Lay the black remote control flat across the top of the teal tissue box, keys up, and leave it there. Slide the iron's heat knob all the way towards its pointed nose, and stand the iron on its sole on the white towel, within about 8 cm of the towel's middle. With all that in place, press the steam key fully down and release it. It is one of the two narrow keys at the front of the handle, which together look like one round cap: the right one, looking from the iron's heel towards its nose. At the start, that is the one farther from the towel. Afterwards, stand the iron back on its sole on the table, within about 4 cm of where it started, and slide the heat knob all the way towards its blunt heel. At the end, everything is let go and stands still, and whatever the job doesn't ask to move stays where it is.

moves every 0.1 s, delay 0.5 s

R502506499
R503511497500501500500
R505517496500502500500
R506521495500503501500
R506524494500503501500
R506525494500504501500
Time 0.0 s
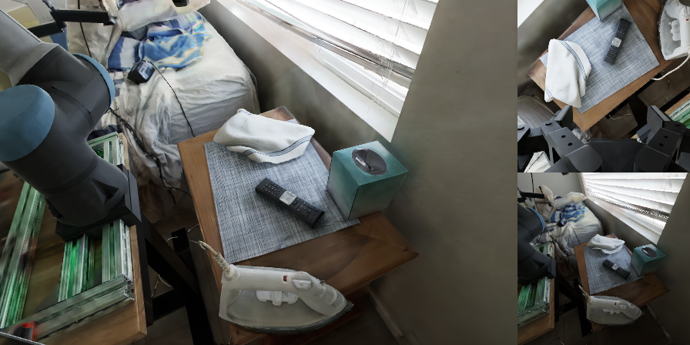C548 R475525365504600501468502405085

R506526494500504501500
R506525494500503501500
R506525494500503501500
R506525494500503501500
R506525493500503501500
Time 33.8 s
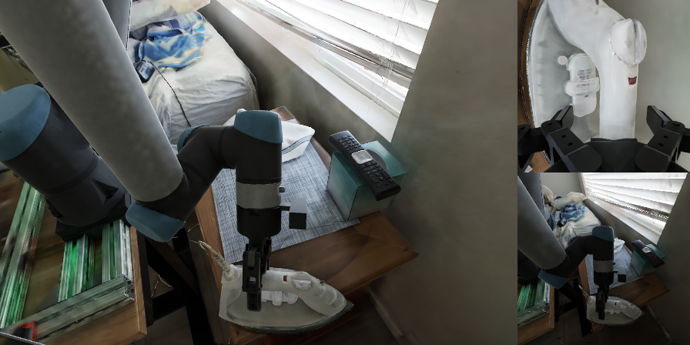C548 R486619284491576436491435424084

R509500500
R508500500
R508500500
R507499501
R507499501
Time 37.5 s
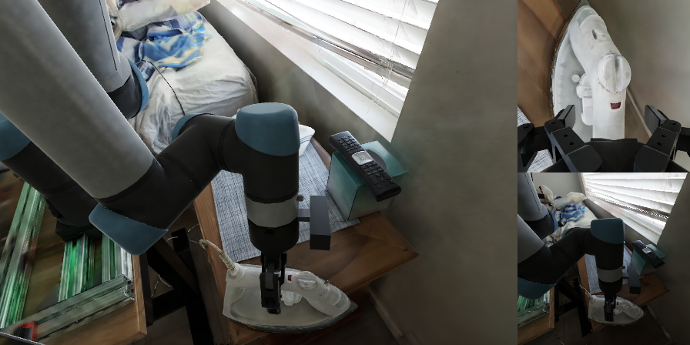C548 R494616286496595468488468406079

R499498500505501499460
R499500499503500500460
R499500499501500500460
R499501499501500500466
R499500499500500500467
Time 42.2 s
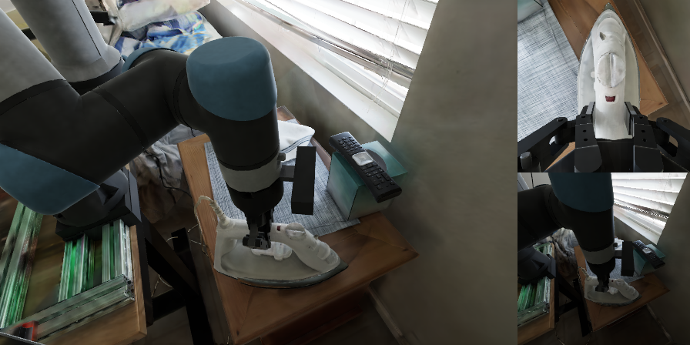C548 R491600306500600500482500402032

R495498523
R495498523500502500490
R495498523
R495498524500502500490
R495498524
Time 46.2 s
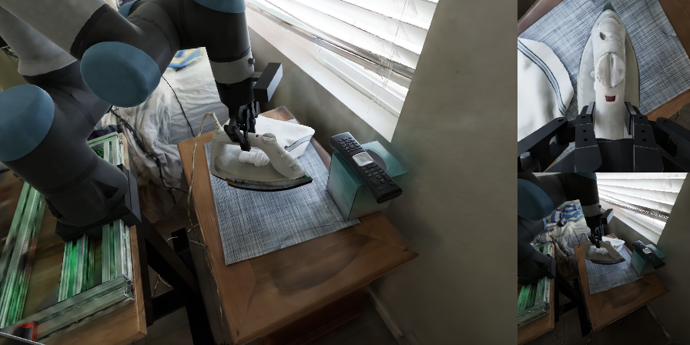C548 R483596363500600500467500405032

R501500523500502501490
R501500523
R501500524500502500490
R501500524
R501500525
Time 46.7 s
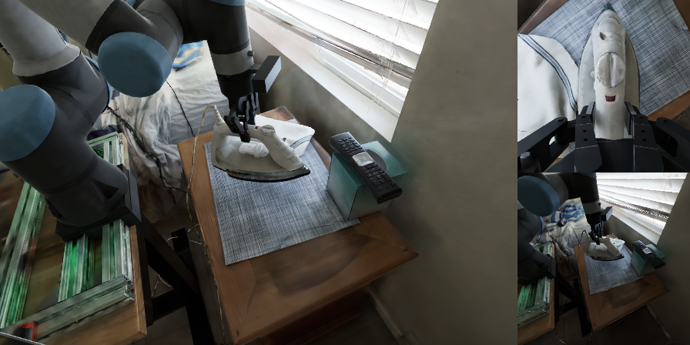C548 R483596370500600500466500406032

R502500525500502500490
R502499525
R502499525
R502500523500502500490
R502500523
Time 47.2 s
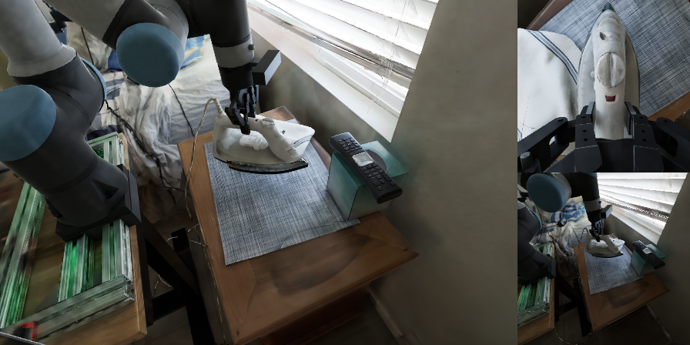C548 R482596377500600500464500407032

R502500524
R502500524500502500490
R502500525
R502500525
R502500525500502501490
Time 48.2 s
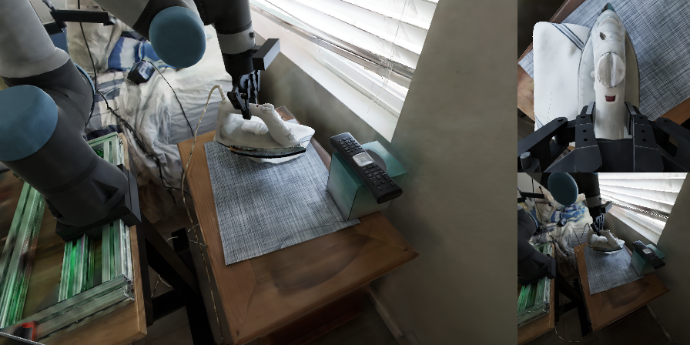C548 R483596392501600500461500408032

R502502525500502500490
R502502525
R503502525
R503502525499502500490
R502502523
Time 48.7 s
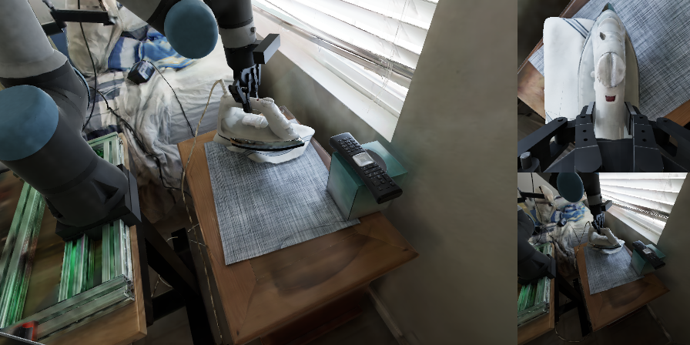C548 R483596399500600500459500409032

R502506520
R502510516
R502513513
R502514510500501500490
R502514509
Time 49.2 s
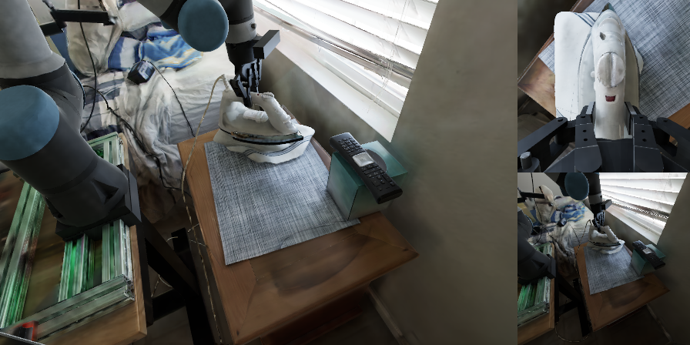C548 R484597405500600500458500409032

R502513508
R502512507
R502511507
R502510506
R502509506
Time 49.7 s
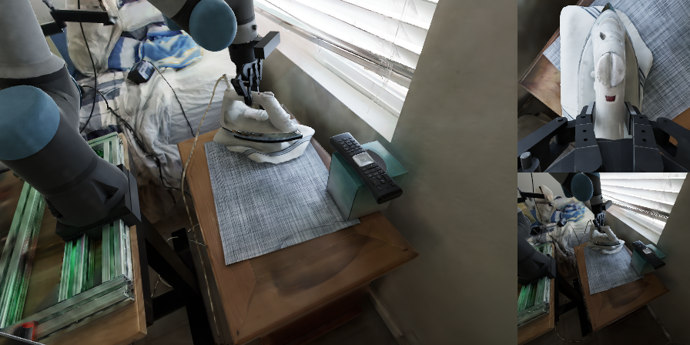C548 R484600410500600500457500410032

R502508505
R502507505
R502506504
R502506504
R502505504
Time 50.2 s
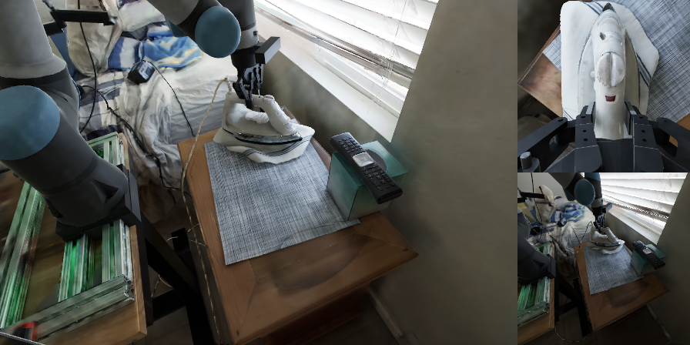C548 R484603412500600500456500410032

R502505504
R501505503
R501504503
R501504502
R501504502
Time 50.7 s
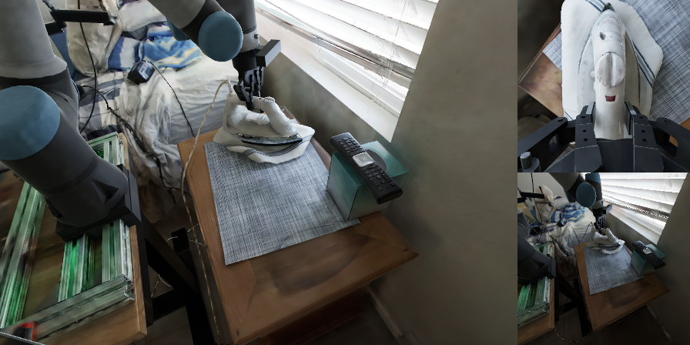C548 R484605413500600500456500410032

R501504501
R501504501
R501504501
R501505501
R501505501
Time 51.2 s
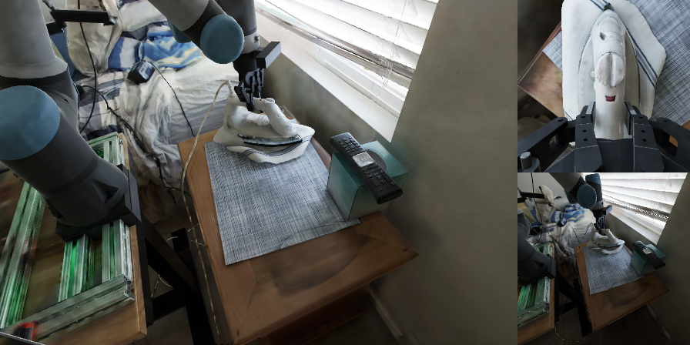C548 R484606413500600500456500410032

R501505501
R500504500
R500503500
R500502500
hold
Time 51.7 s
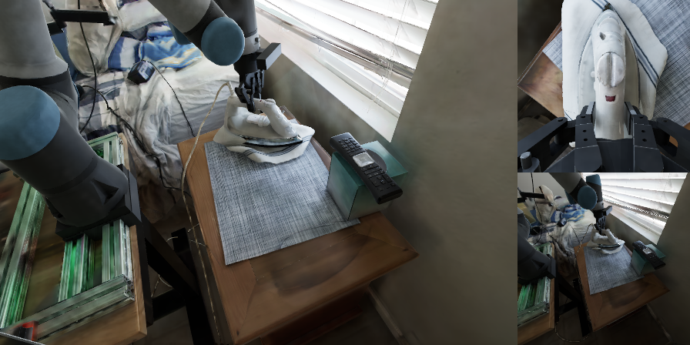C548 R484608414500600500456500410032

hold
hold
R500501500500501500520
R500501500500501500520
R500501500500501500520
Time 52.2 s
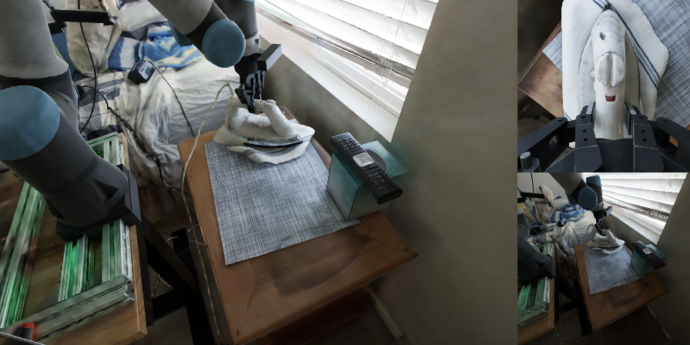C548 R484608414500600500456500410032

R500501500500501500520
R500500500500500500516
hold
hold
hold
hold
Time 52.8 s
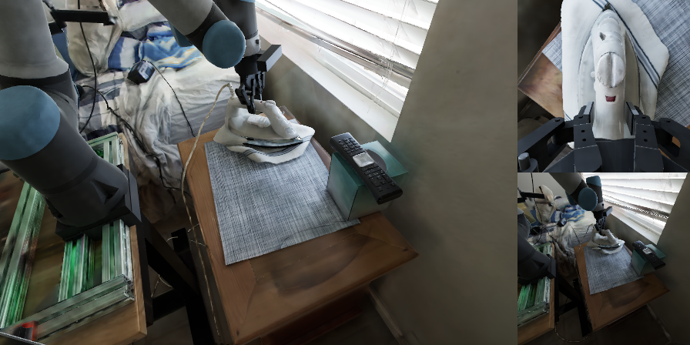C548 R484609414500600500455500410052

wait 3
R500488499
R500475498
R502467497500500500485
R504463495500500500485
R506467494500500500466
R507473493500500500467
R508478493500500500462
R509481492500500500463
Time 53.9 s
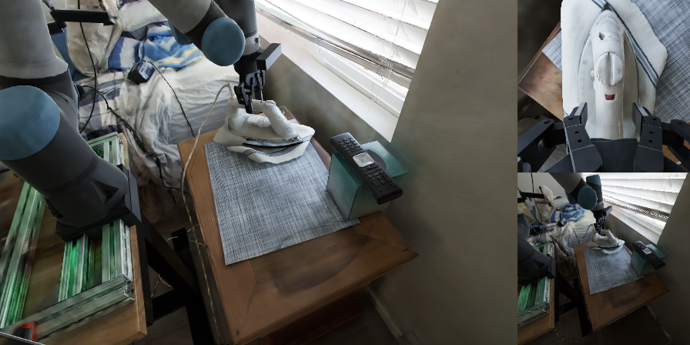C548 R484606414500600500456500410052

R508486494500500499478
R506490496501500499482
R505494497
R504496498
R503497499
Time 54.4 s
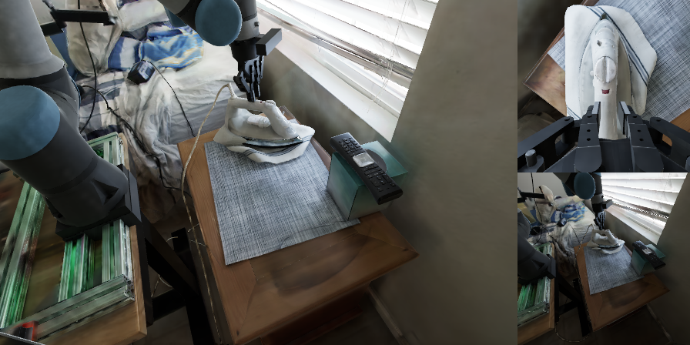C548 R485597412499600499456499410018

R502498499
R502498499
hold
hold
hold
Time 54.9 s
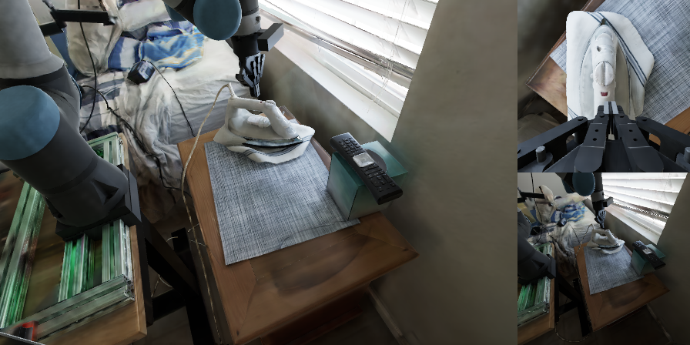C548 R486595411500600500457500410001

hold
hold
R500501500
R501501499
R501502499
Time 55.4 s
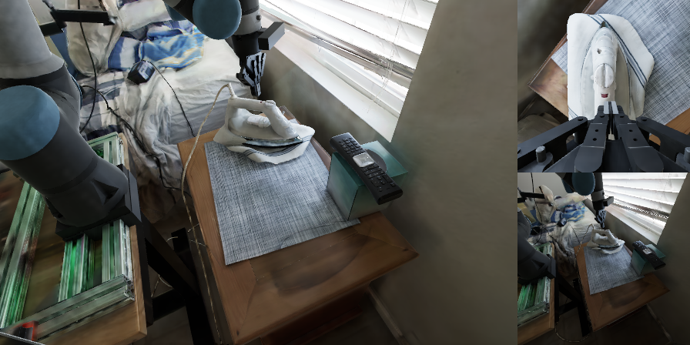C548 R487595411500600500456501410001

R502502498
R503502498
R503503497
R503503497
R503503497
R503503498
R503503498
R503503498
R504503498
R504503498
R504502498
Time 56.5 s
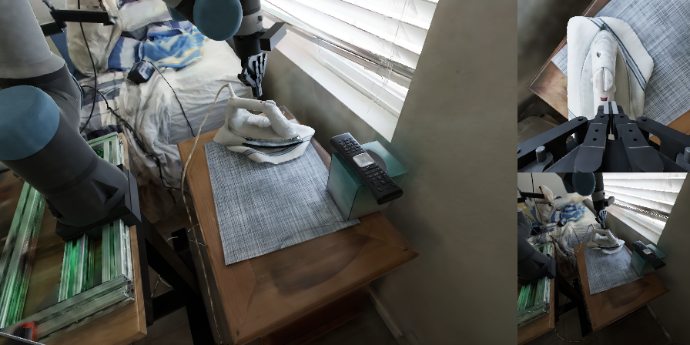C548 R488595410501600500456501410001

R505502498
R505502498
R505502498
R505502498
R505502498
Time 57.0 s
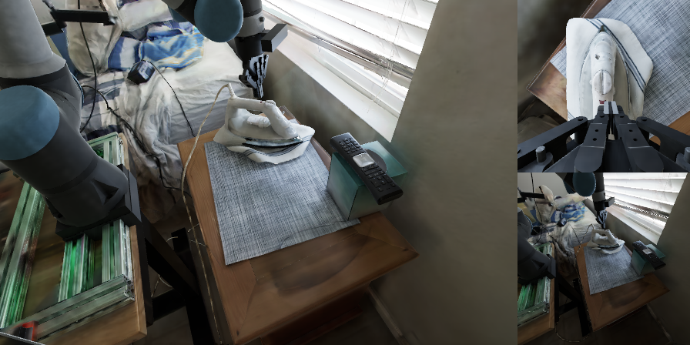C548 R489596409500600500456500410001

R505502498
R505502498
R505502498
R505502498
R505503499
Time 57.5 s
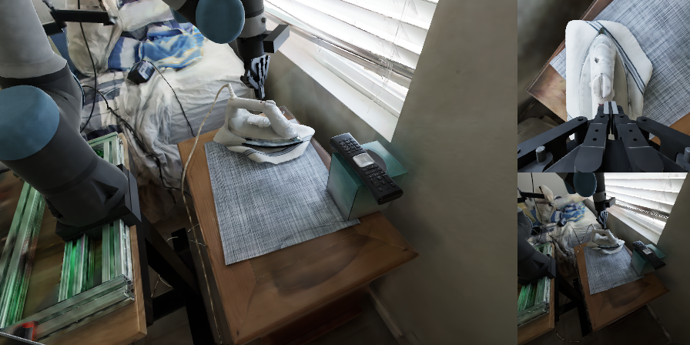C548 R489596408500600500456500410001

R505503499
R505503499
R505502498
R504502498
R504502498
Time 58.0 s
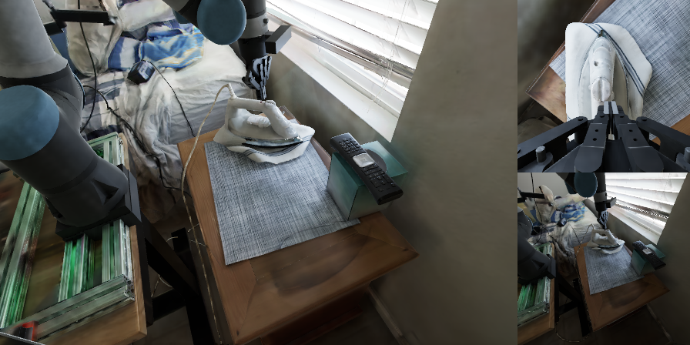C548 R491596408500600500456500410001

R504502498
R505502498
R505502498
R505502498
R505502498499499501499
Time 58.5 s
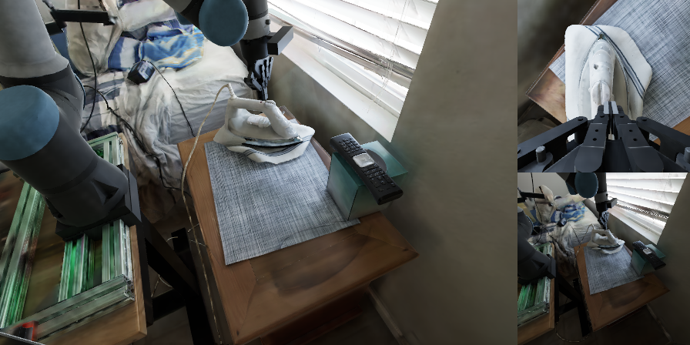C548 R491597407500600500456500410001

R505502498
R505502498
R505503498
R504502498
R504503498
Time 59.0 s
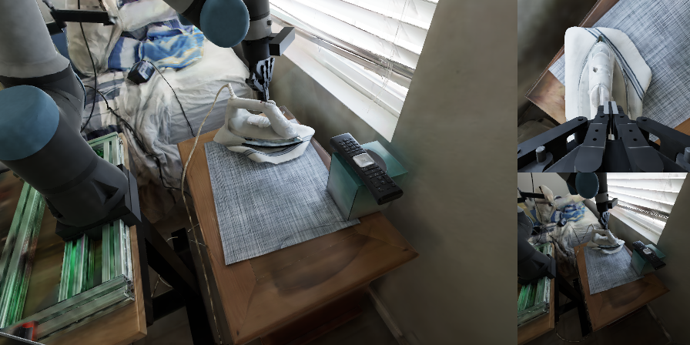C548 R492597406500600500456500410001

R503503498
R503504498
R504504498
R504504498
R504504498
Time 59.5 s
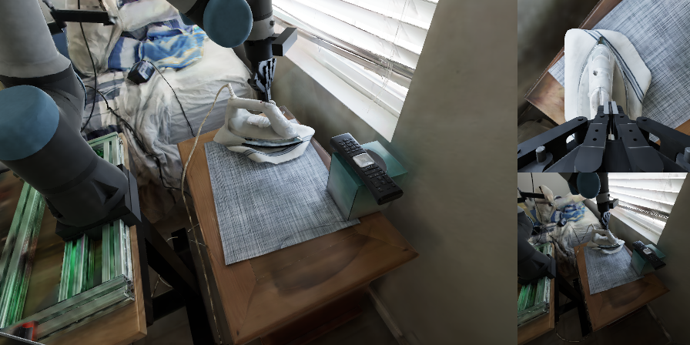C548 R494597406500600500457500410001

R504503498
R504503498
R504503498
R505504498
R505504498
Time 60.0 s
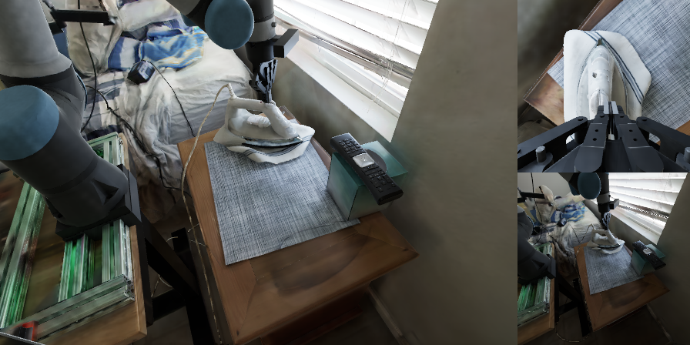C548 R494598405500600500457500410001

R504504498
R504504498
R503504499
R502504499
R502505500
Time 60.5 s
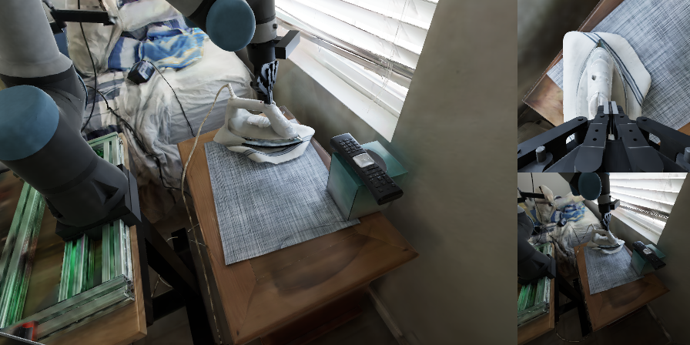C548 R495599405500600500457500410001

R502505500
R501506500
R501505500
R501505499
R500506499
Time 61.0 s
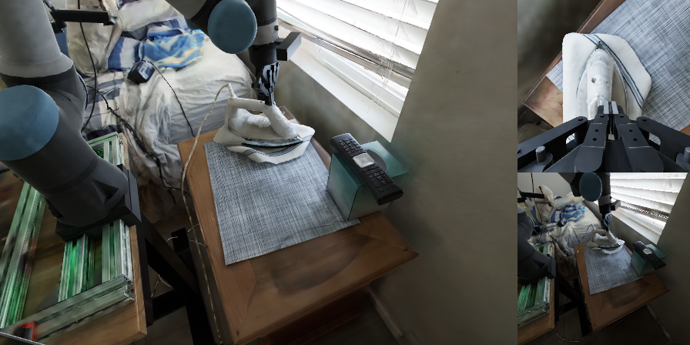C548 R496599405500600500457500410001

R500506499
R500506499
R500506499
R500506499
R499506499
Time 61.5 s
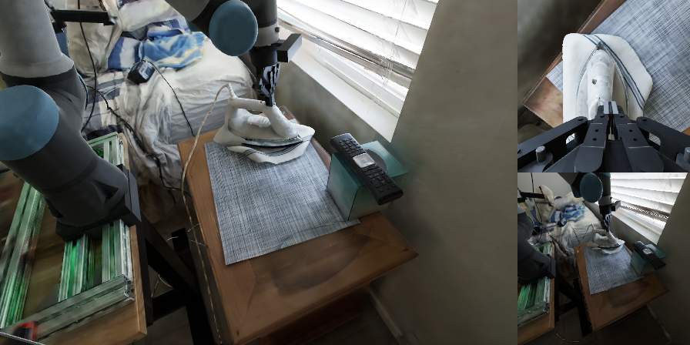C548 R496600405500600500457500410001

R499506499
R499506499
R499506499
R499506499
R499506499
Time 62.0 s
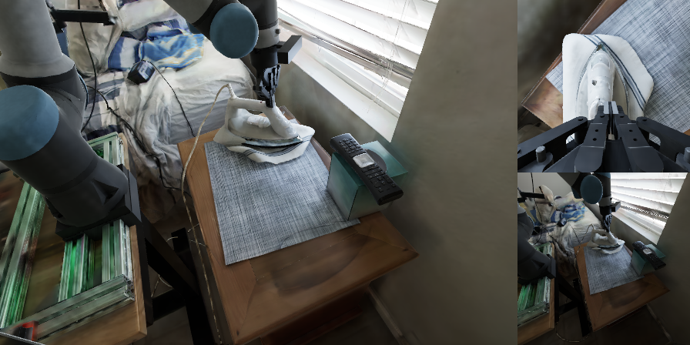C548 R496601405500600500457500410001

R499506499
R499507499
R499507499
R499506499
R499506499
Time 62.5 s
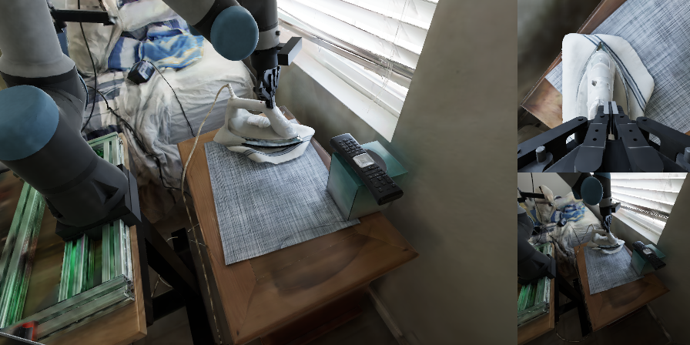C548 R496602405500600500457500410001

R499506499
R499507499
R499506499
R500500500
R500500500
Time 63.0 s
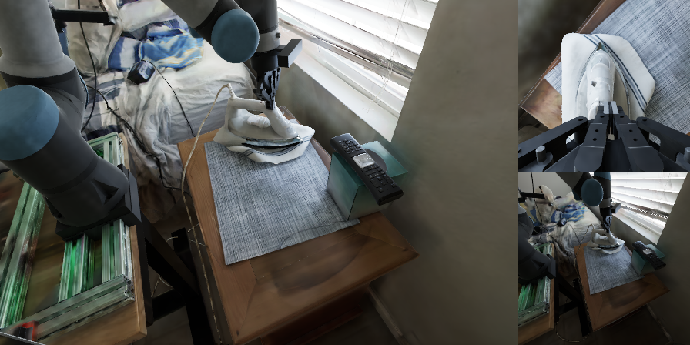C548 R496603405500600500457500410001

hold
hold
R500495500
R500490500
R500483500
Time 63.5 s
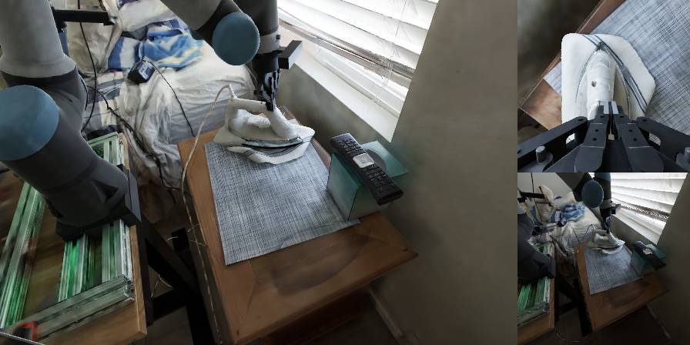C548 R496604405500600500457500410001

R501478500
R498479503500500499523
R495482505500500499523
R492485508500500499523
R491488509501500499523
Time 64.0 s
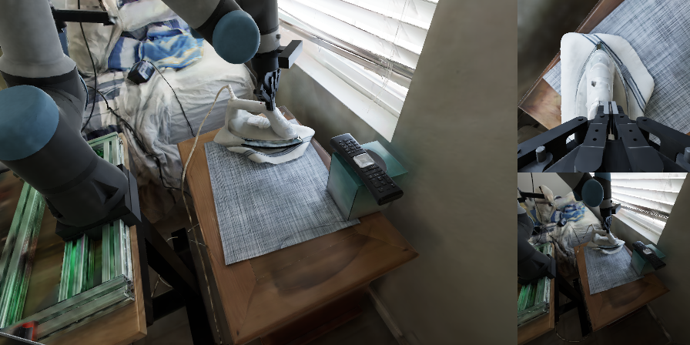C548 R496603405499600499457499410001

R490490509500500499509
R490491509
R492493507
R492495507500500500524
R492496506500500500524
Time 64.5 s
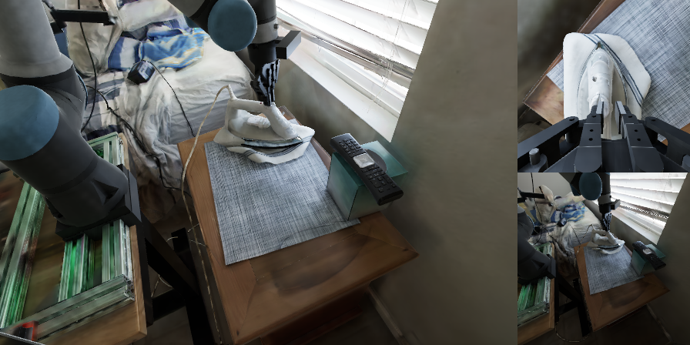C548 R495598405500600499457499410024

R492497506500499500524
R492497506500499500524
R492498506500499500509
R493498506
R493498505
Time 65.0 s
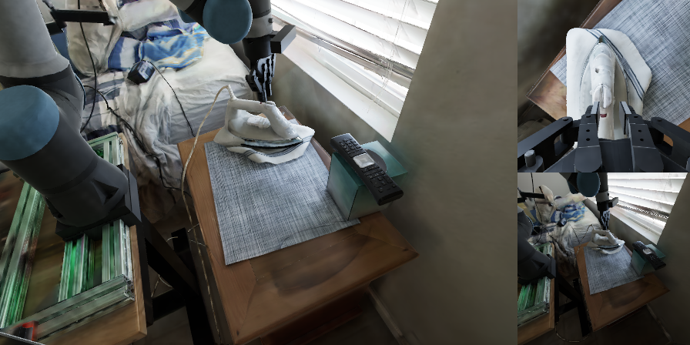C548 R493596407500600499457500410024

R494498505
R494498505
R494498504
R495498504
R495498504
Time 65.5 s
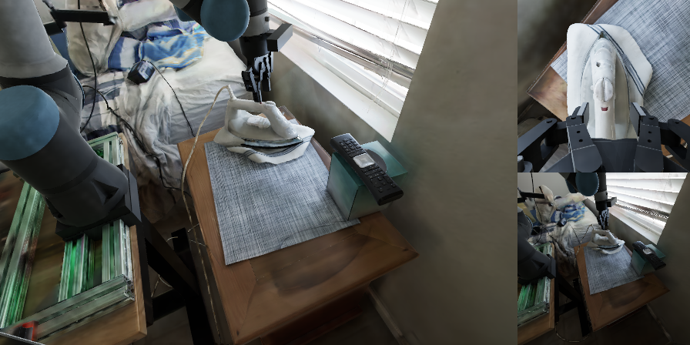C548 R491596409500600499457499410048

R495498504
R495498504
R495499504
R495499504
R495499504
